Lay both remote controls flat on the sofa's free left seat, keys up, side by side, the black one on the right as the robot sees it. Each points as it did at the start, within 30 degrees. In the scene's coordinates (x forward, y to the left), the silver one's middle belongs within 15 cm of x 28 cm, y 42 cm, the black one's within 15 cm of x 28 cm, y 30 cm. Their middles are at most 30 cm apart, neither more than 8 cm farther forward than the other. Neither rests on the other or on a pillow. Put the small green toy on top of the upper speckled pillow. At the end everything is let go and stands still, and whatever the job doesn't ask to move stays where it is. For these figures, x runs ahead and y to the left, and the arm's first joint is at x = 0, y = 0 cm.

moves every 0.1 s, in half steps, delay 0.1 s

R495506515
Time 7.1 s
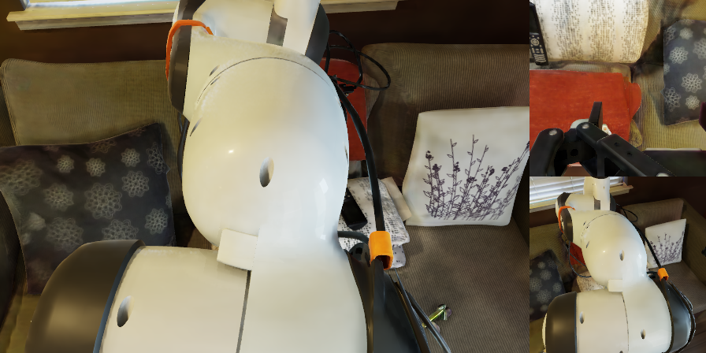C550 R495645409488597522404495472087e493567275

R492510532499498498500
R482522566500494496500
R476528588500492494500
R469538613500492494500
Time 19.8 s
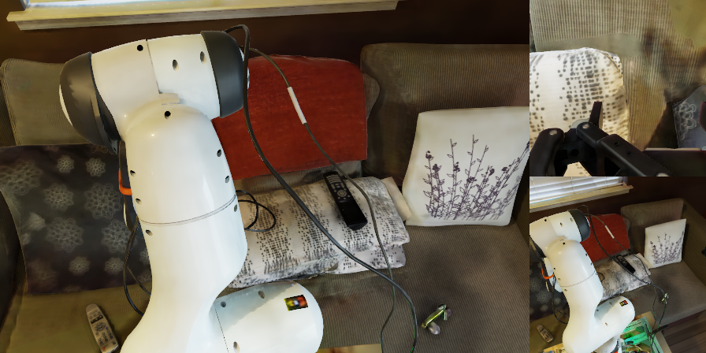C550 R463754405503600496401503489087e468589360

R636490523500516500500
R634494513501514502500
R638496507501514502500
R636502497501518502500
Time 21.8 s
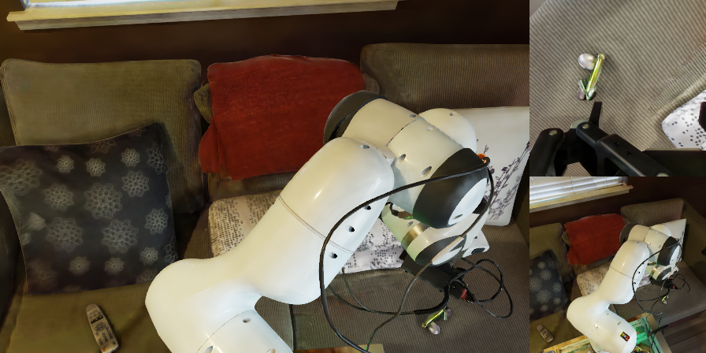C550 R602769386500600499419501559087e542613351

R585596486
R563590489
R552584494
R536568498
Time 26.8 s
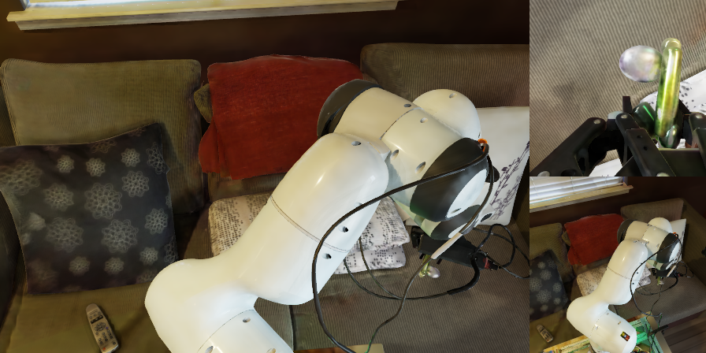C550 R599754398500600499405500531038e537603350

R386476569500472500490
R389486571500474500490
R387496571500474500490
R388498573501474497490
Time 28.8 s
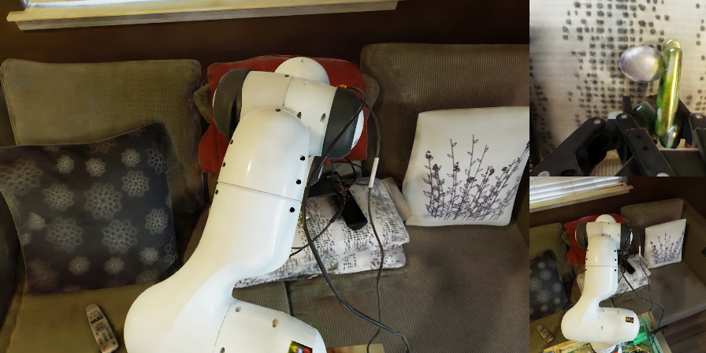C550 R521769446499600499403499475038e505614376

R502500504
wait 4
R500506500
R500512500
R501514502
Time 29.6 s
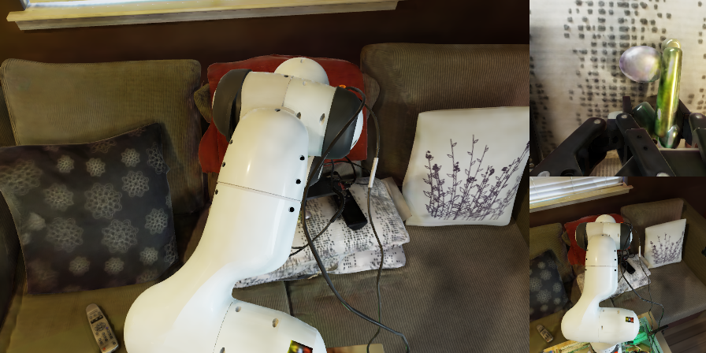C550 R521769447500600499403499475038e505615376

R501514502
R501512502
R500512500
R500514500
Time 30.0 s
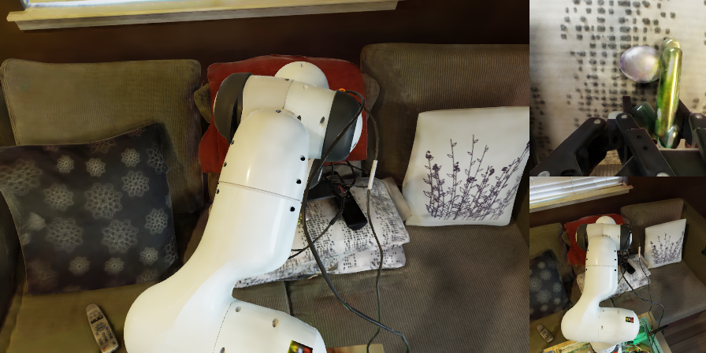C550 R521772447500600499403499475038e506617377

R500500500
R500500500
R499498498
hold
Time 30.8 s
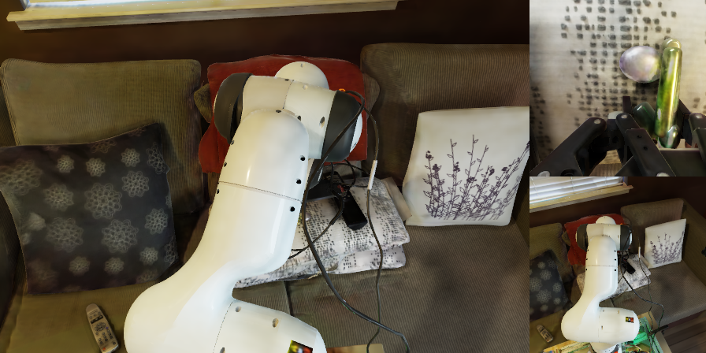C550 R521772447500600499403500475042e506617377

R502498499500500500540
R501484502500500500532
R500468500500500500524
R502436499498500501514
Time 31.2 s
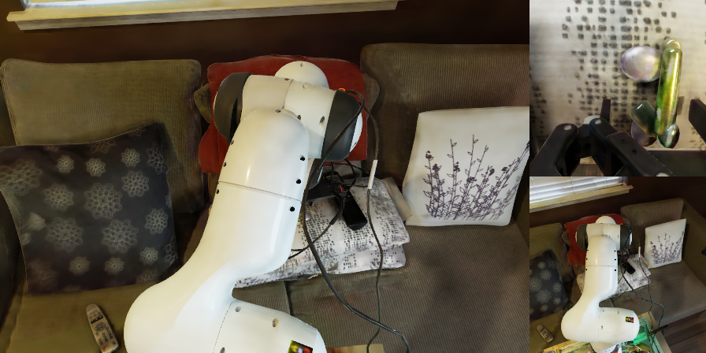C550 R521769447500600500403500475082e505614375

R501414497498500501505
R540412512492500501500
R576422520486500502500
R609468532479500502500
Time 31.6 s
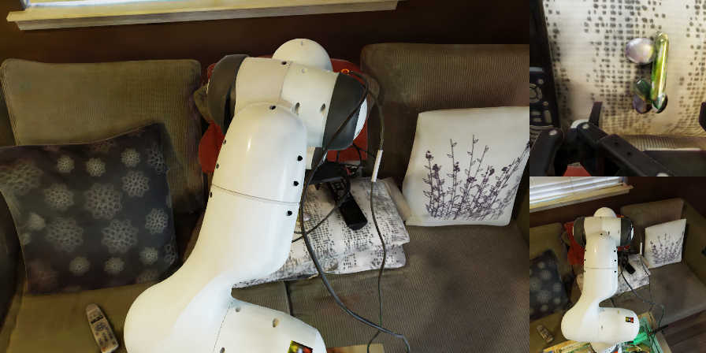C550 R526754449500600496403499475087e505607372

R611500536479502502500
R590532534483500501500
R580532531487500501500
R559524521494500500500
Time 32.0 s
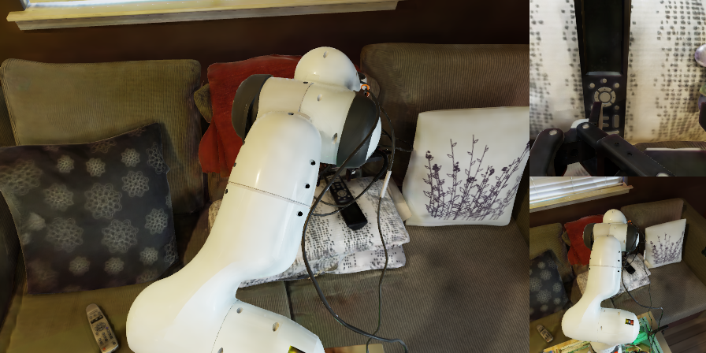C550 R547754454499599484403496476087e513618375

R547524515
R526524506
R519518503
R508506503
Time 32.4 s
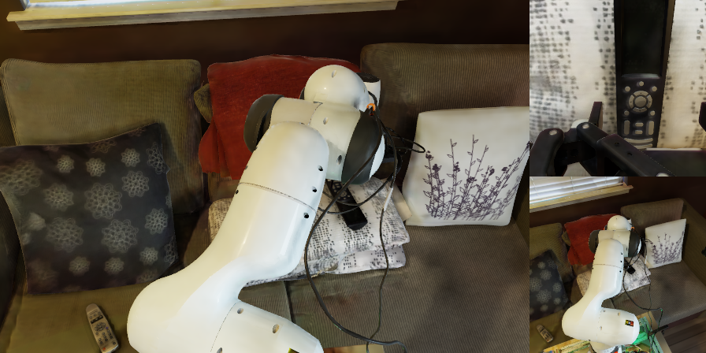C550 R556759457500598482403495476087e516628376

hold
hold
hold
R499512498501500502500
R497524499503500503500
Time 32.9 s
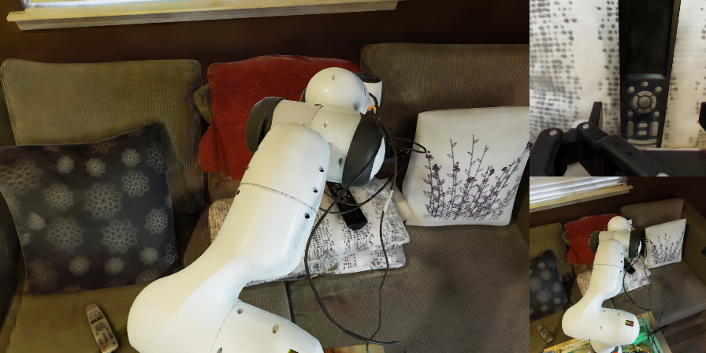C550 R556760457500598482403495476087e517630376

R497544497508500503500
R497554497509500505500
R496550495506500504500
R499540498
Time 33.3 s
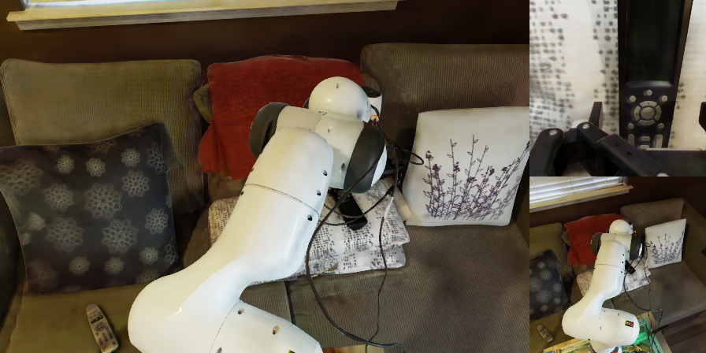C550 R556770455497599486403494476087e518634376

R498524501
R498518501
R500508500500500500460
R501502502500500500460
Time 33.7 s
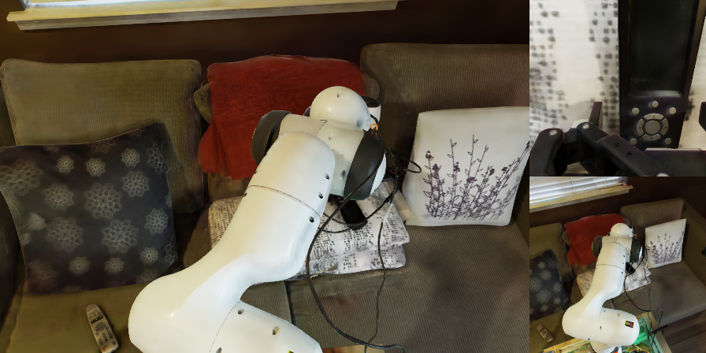C550 R555774455497599486403494476086e519637377

R501500502500500500460
R500500500500500500460
R500502500500500500460
R500502500500500500460
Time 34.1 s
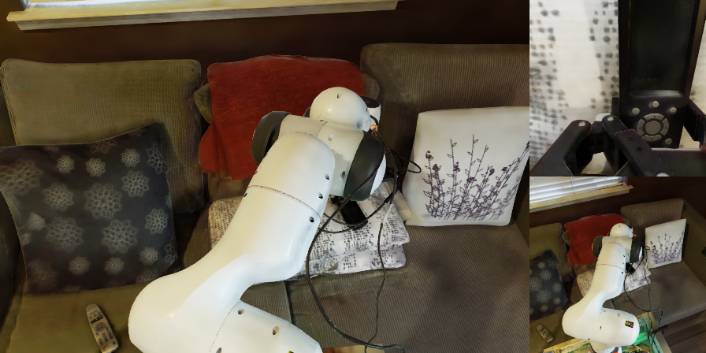C550 R555774455497599486403494476057e519638377

R500502500500500500460
R500500500500500500460
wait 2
R499488492
R500474485
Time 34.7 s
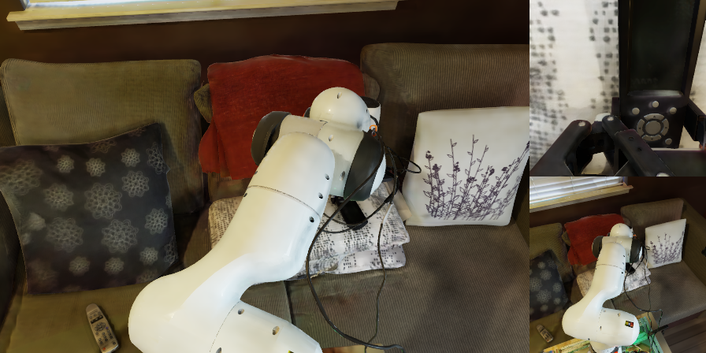C550 R555774455497599486403494476057e519636376

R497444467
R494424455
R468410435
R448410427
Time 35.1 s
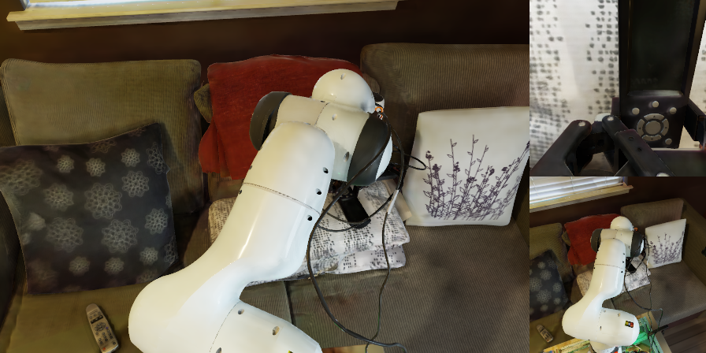C550 R554761447497599486403494476057e516620373

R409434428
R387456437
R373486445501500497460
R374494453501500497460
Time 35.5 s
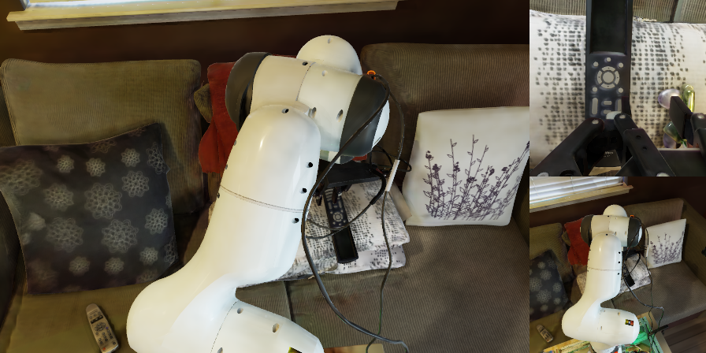C550 R536751435497599486403494476038e510602368

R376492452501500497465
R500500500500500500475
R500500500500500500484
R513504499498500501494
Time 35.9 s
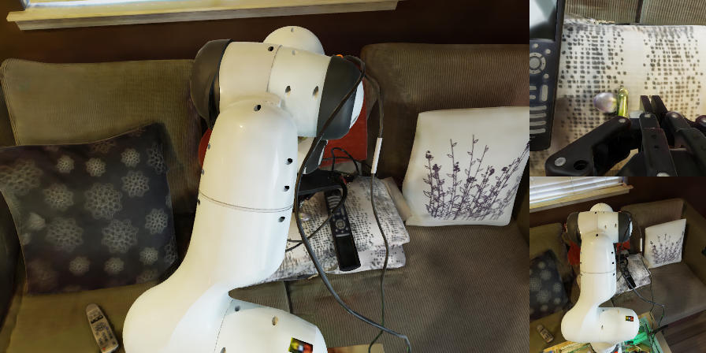C550 R522751431499599486403495476003e501595366

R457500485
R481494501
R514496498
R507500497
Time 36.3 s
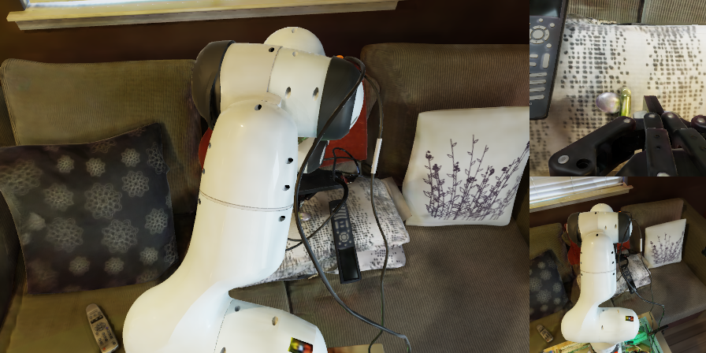C550 R520751430499599486403495476000e501596367

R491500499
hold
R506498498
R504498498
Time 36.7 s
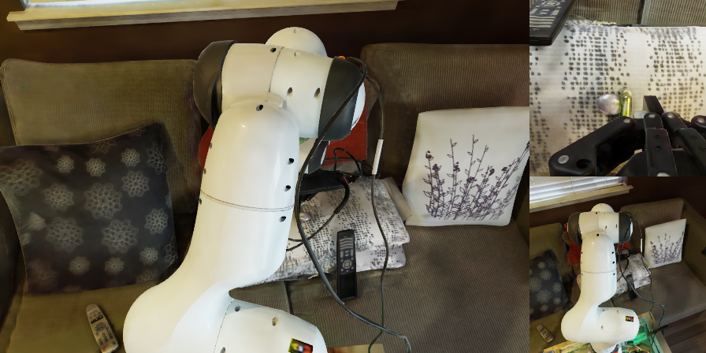C550 R519751430498599486403495476000e502596366

hold
hold
hold
hold
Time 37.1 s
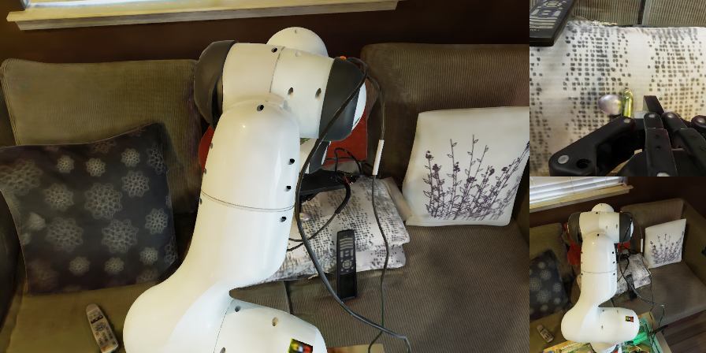C550 R520751430498599486403495475000e502596366

R510500487504502500514
R518502475510502502509
R537502450519502503530
R546502433524502505521
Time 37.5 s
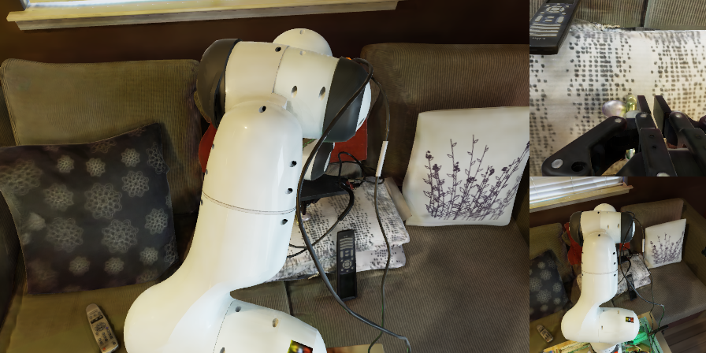C550 R522751426498599490403496476012e505594364

R560502414532502504540
R566504409537502506540
R570516419537502506540
R548514454526502504540
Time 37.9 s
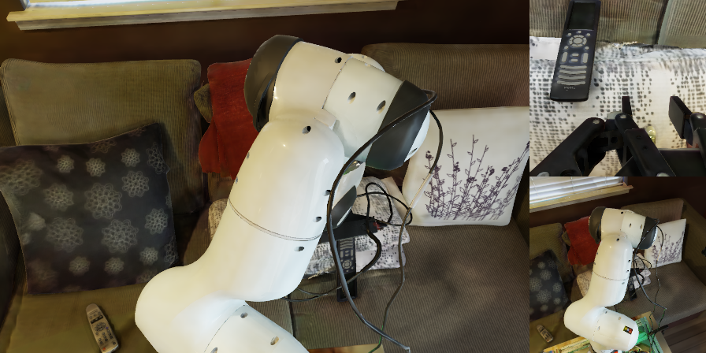C550 R535752409495599512403498477044e521591353

R549520462526502504539
R525512481519500503529
R551532477525502503520
R572556481529502503512
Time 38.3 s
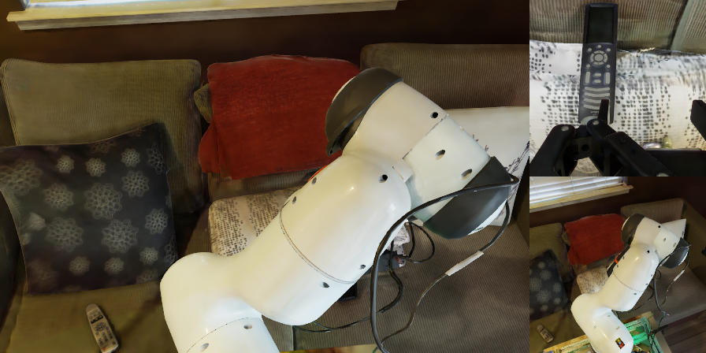C550 R545755401493596527402499478080e542599338

R562576502528502504500
R543582510519500503500
R512560534507500501500
R501548539
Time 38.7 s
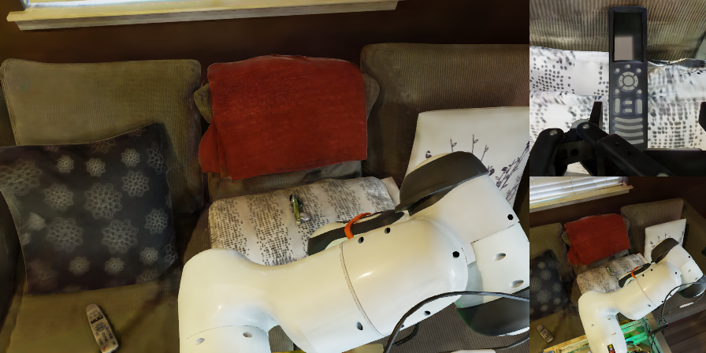C550 R555769400491590542402500479087e559618325

R501536519
R506528508
R503512503
R501504502
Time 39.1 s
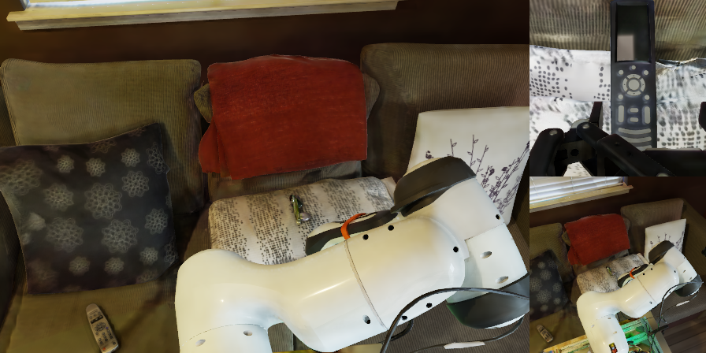C550 R555776404492590542402500479087e560625329

hold
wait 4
R505516507
R509532511499498503500
R511554521
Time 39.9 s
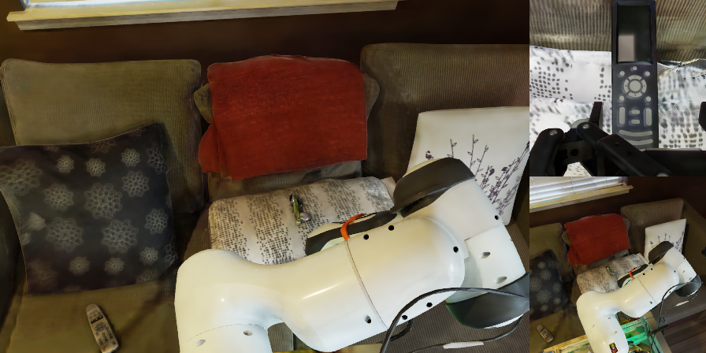C550 R555777405492590542402500479087e560627330

R513564525
R506558524
R500548522
R500526515
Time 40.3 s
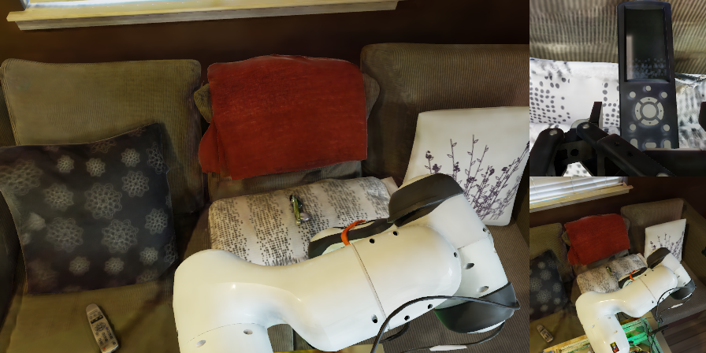C550 R556789409490590541402499479087e561638333

R502518510
R500510504501500502460
R501504502501500502460
R503500501501498502460
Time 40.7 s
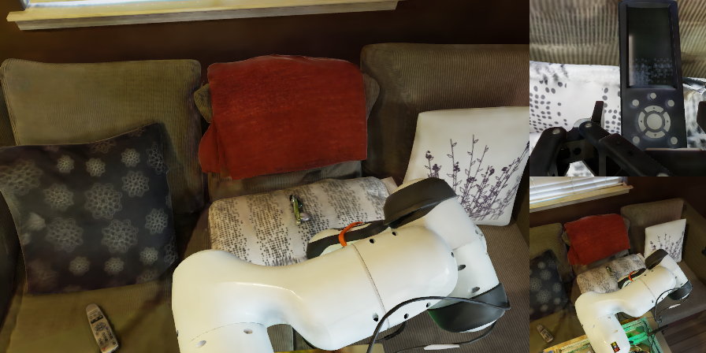C550 R556793411490590542402499478074e560642334

R501498502500500500460
R501500502500500500460
R501500502500500500460
R501500502500500500460
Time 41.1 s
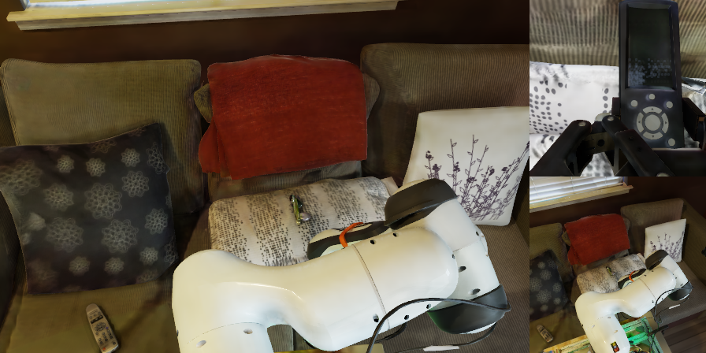C550 R556793411490590542402499478057e560642334

R501500502500500500460
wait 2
R500490496
R499480492
R497460482
R495448474
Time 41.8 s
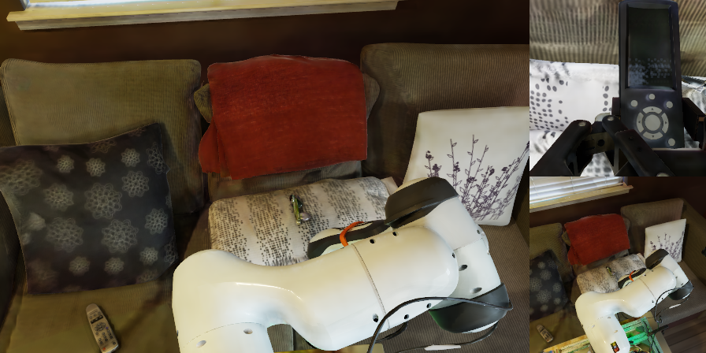C550 R556791410490590542402499478057e561640333

R487432464
R476424458
R444424454489500500490
R422432453479500496490
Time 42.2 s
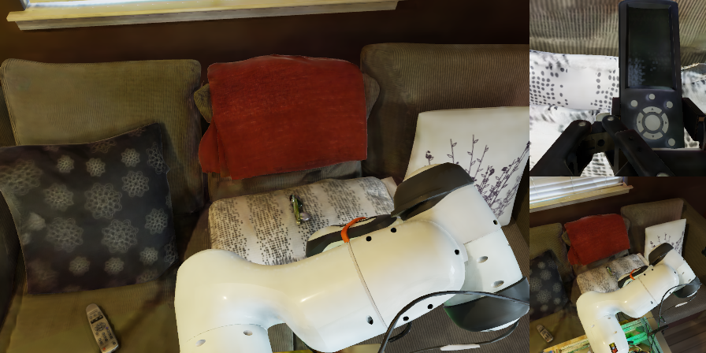C550 R553778403490591541402499478057e559626332

R400450464471502493490
R393466473470502491490
R391482468470502491490
R400480464470502491490
